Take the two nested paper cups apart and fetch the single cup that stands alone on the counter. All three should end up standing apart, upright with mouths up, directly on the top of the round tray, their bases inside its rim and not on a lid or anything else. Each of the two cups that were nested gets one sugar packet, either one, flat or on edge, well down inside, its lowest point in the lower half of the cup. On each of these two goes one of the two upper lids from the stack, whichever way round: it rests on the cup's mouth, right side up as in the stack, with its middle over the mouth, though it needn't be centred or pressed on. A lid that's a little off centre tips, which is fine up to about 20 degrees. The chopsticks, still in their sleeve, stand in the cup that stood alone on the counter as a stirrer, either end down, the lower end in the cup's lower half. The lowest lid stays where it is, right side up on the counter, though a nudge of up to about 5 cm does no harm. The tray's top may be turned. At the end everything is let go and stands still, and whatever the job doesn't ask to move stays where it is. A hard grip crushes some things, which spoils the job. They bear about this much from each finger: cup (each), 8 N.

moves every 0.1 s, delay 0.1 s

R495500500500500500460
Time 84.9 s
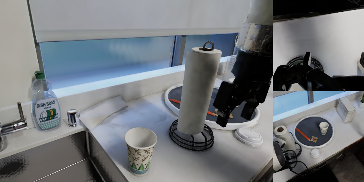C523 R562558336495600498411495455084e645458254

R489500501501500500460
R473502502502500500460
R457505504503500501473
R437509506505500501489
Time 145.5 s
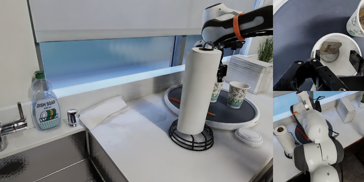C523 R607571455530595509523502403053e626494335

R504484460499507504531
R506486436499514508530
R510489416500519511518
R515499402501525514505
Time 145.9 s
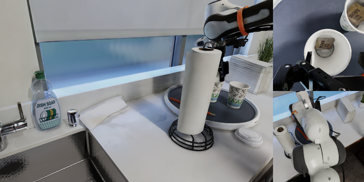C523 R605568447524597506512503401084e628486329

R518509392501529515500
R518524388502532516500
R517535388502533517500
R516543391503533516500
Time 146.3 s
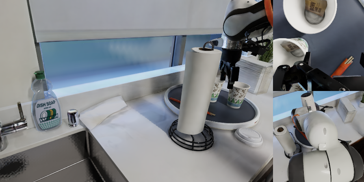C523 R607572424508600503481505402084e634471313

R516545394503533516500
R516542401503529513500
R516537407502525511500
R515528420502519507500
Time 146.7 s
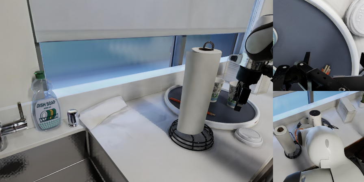C523 R609587401492600505452501412084e637463298

R514522431502515505500
R512514446502510503500
R510509457501506501500
R508503468501503500500
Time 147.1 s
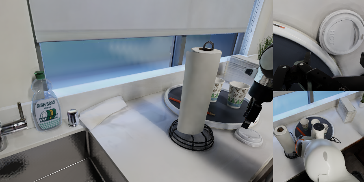C523 R611593388488599507442499418084e637460290

R505500476
R504498480
R504498481
R504498481
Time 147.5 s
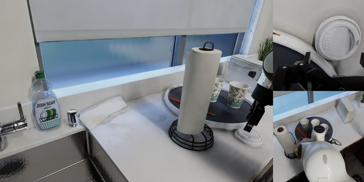C523 R612593387488599507442499419084e637460289

R504498480
R503499481
R503499483
R503500488
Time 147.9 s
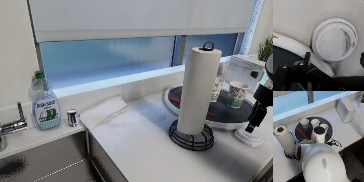C523 R612593383488599508441500419084e637459286

R502501494
R502502499
R501502502
R500502503
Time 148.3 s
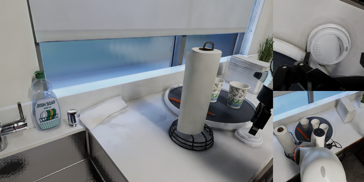C523 R612592381488599508441500419084e637458283

R500502504
R500502503
R499502503
R499502503
R499502503
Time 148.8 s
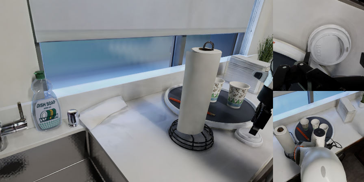C523 R613593381488599508441500419084e637458283

R499502503
R499502503
R499502503
R499502503
R499502503
R499501502
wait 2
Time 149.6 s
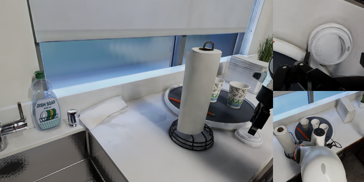C523 R612593382488599508441499419084e637459284

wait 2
R502504500
R502509501
R503515501
R503520501
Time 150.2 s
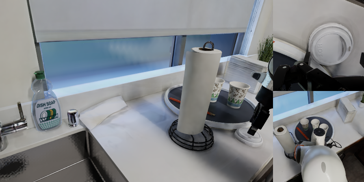C523 R613595382488599508441499419084e637459287

R503520500
R502517500
R502511499
R501505499
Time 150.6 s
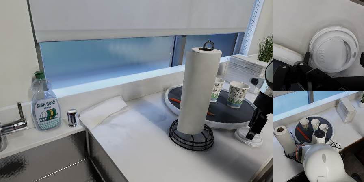C523 R613600382488599507441499419084e637460290

hold
hold
hold
R501499500501500500482
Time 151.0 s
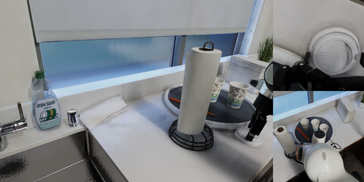C523 R613600382488599507441499419084e637460291

R501500499501500500482
R501500499500500500482
R501500498500500500489
R501500498500500500489
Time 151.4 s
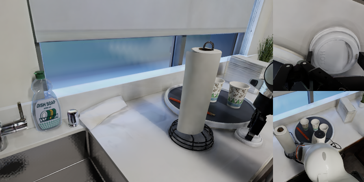C523 R613600383488599508441500419078e637460291

R501500498500500500489
R501500498
R501500498
R501500498
R501500498
R501495498
R501489498
R501481500
R502473503
R504460515
R507449527
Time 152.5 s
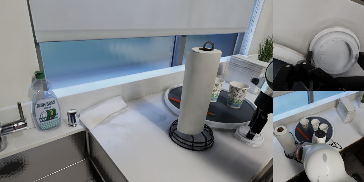C523 R614595384488599508441499419078e637459288

R511438543
R515431556
R519432564
R522436568499499497490
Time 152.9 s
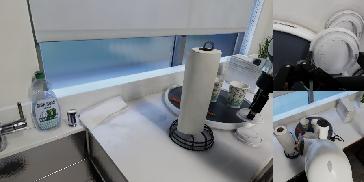C523 R616578397486599510441499420078e638459287

R523446575498499497490
R522456581498499497490
R522469584497500497490
R522478585497500497490
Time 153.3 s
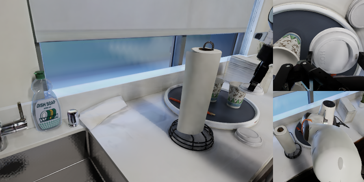C523 R622560416486598511441500419078e640461294

R520486576497500497490
R518490567497500497490
R515494550497500496490
R512496537497500496490
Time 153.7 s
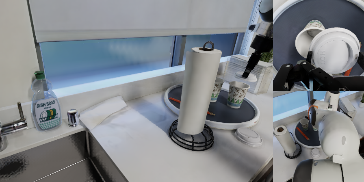C523 R626557435485598510441499419078e641468309

R510497524498500496490
R509497515498500496490
R509497509498500496490
R509497506498500496490
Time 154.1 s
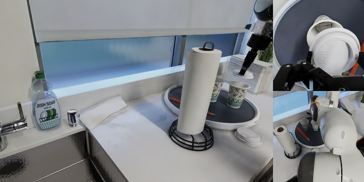C523 R626556439485598509441499419078e641471314

R509498505499500496490
R509499505499500496490
R507499505499501497490
R504500505
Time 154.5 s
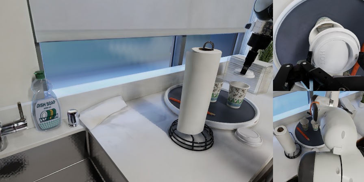C523 R628556439488599509442500418077e641471315

R501500504
R499500502
hold
R498499499
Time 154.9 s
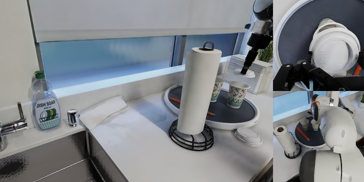C523 R628556440489599508441500419077e641472316

R498499498
R499499498
R500499498
hold
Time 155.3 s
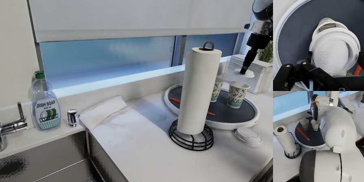C523 R628556440488599508441500419077e641472316

R501499498
hold
hold
R500500498
R500500498
R500500498
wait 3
R499505498
R499510499
R498518499
R498524501
R498527503
R498528504
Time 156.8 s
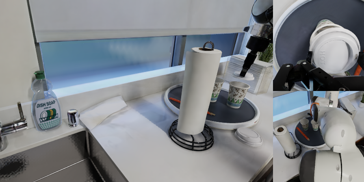C523 R628560439488599507441499419077e641472316

R499525505
R499521506
R499515507
R499510507
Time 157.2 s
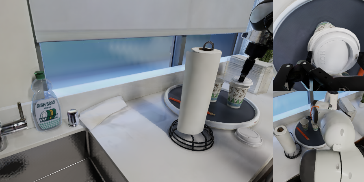C523 R628566439489599507441499420077e641473317

R499507507
R499506507
R499506507
R499506507
R499506506
